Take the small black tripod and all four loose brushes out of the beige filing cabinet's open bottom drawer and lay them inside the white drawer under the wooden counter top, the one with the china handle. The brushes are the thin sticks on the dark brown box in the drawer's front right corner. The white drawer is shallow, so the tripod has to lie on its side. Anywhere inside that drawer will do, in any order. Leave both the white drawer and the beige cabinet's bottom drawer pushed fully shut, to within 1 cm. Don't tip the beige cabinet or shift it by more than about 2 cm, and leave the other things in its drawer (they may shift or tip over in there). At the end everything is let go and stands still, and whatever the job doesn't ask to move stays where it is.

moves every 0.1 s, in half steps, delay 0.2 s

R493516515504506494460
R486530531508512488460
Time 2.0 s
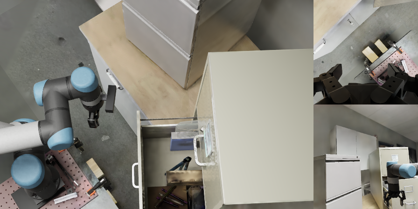C568 R444838376501600500493500400085

R473560559516522479460
R463582584522530473490
R452608607529540464464
R444624625533546458479
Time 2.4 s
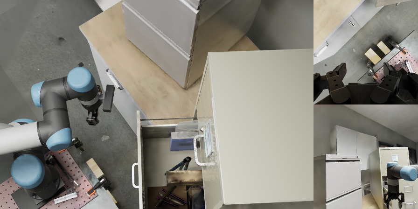C568 R443841379506600503489503401062

R437636636538552454489
R430642641541554451489
R427644644541554451500
R425646643543554450500
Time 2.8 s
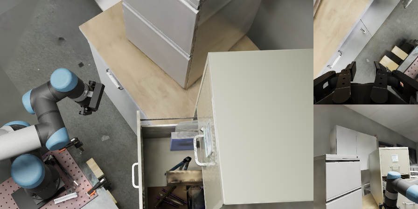C568 R438855394524596512473519406034

R422646642543554450500
R422646640543554450500
R423648639540552453500
R425648638538550454500
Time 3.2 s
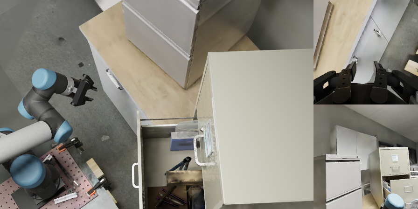C568 R431872412548586519459541418034

R434652638538550454500
R442654637538550454500
R459654630541552451500
R474652625541554449500
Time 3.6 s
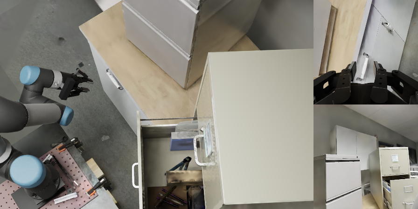C568 R423889430568571519453561436034

R496644610541552449500
R513636600539552449500
R539622582529538462500
R560612565520526473500
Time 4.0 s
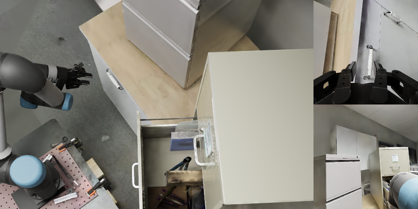C568 R421906445584553512456580459034

R566590546510514486500
R566570529506506493500
R550546515
R534528506
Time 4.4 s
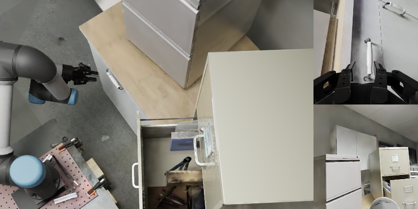C568 R426919455591540506463589472034

R520516501
R510510498
R506508498
R501506497
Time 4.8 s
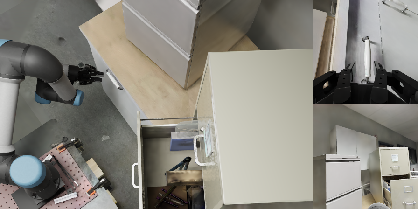C568 R431923456592539506463589474034

hold
hold
hold
hold
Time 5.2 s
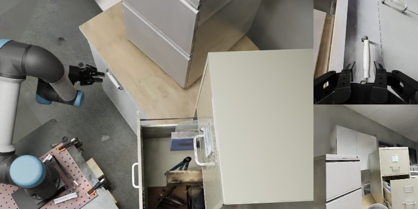C568 R432924456592540505463589474034

hold
R515506501
R532512501
R548520502
R561524503
R561526503
R559524504
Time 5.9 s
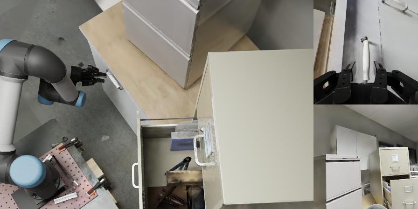C568 R435926456592540505463589473034

R555522503
R550520503
R537514503
R524510502
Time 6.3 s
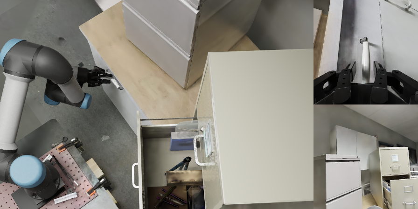C568 R442929456592540505463589473034

R513506501
R507502502
R504500500500500500466
R503500501500500500466
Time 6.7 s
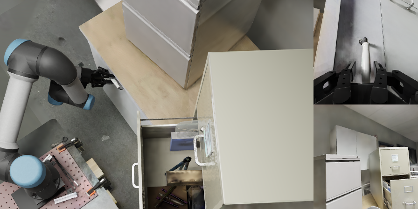C568 R445930456592540505463589473034

R503500501500500500466
hold
R501500502500500500481
R496500500499500498488
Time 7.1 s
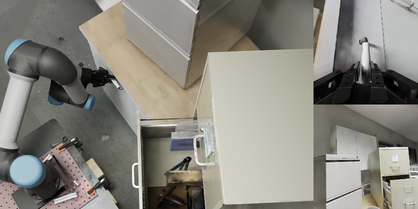C568 R445930456592540505463589473015

R497500499499500498488
R496500500499500498488
hold
hold
hold
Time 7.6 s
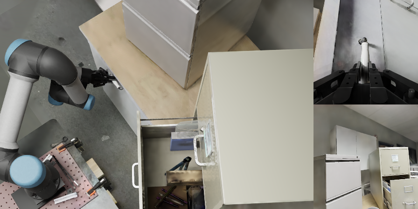C568 R445931456592539505463589473012

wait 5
R486500492
R475500484
R455500470
R439498456
R419498442
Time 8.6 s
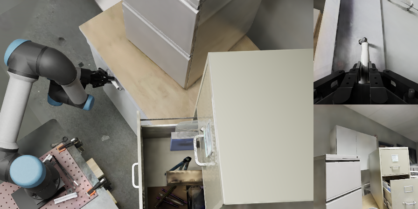C568 R444931455592539505464589473012

R404498431
R392498422
R387498418
R382498416
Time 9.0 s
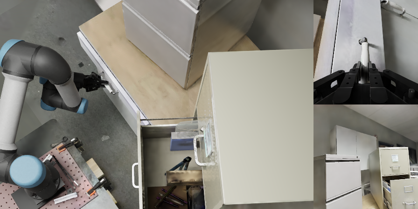C568 R435931449592539505464589473012

R382498416
R381498414
R379498415
R387498420
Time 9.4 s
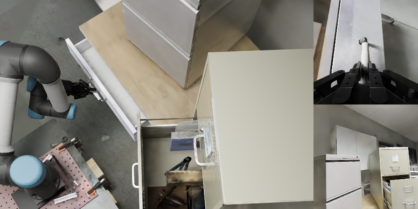C568 R421931439592539505464589473012

R394498426
R411498439
R428498450
R450498467
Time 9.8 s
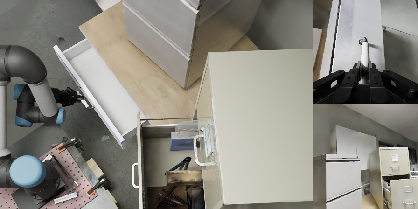C568 R408931429592539505464589473012

R469498479
R481498490501500502522
R490498497501500502522
R494498500501500502522
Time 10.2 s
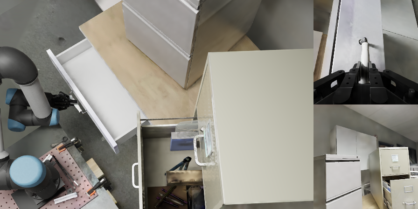C568 R401931424592539505464589473012

R496498501501500502522
R498498501501500502513
hold
hold
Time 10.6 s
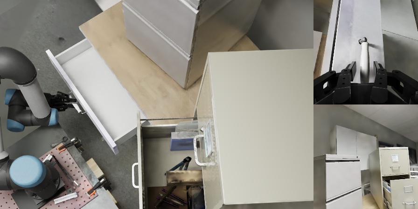C568 R400931424592539505464589472034

hold
hold
hold
hold
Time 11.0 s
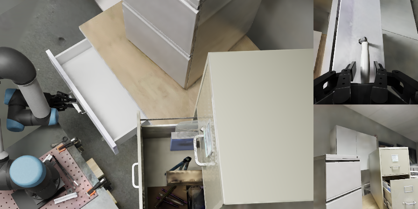C568 R400931424592540505463589473034

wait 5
R478490499
R454480498
R445452495503502501500
R442426492504504505500
R464384490506508511500
R487350488507512514500
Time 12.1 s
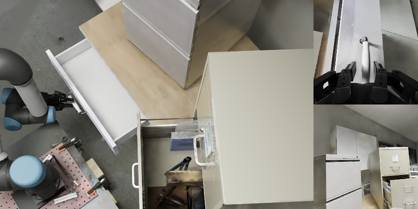C568 R396928424592540505463589473034

R510318486509516520500
R527298486510518522500
R541288485511520524491
R550282486512522526491
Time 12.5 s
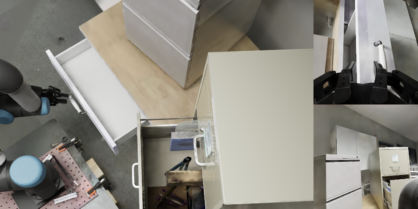C568 R394912423590544502457587477034

R560282489512522526491
R565282491512522526490
R571282495512522526500
R576282498512520526500
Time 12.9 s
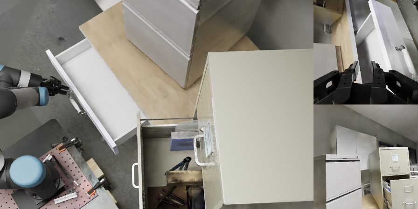C568 R400886422585553496447583485026

R578282499512520526500
R583282499512520526500
R585282494514522527500
R588284491514522527500
